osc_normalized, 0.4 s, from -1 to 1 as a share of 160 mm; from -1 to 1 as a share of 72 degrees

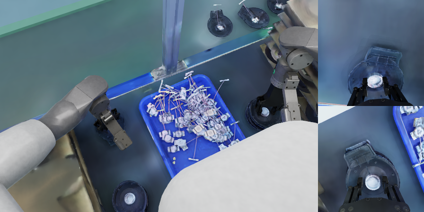R 244 -369 66, -29 12 -95, 37 93 0, 40. L 429 129 18, 0 0 -100, -26 97 0, 30. Camera 113 81 895, 33 -14 -93, -40 -92 0

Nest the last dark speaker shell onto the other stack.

[0.001, -0.004, 0.234, -0.004, -0.001, -0.002, -1.00, -0.268, 0.035, 0.163, 0.000, 0.000, 0.000, 0.60]
